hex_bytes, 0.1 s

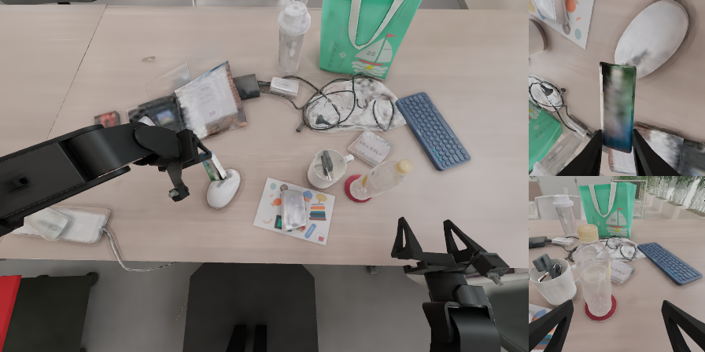R 320 434 28, 6 26 97, 100 0 -6, 88. L -154 479 196, 44 87 21, -87 47 -12, 29. Camera 625, -1 96 29, 100 1 0

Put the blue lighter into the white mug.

8008008008008008001DC80A79C81182E7D38CFD29
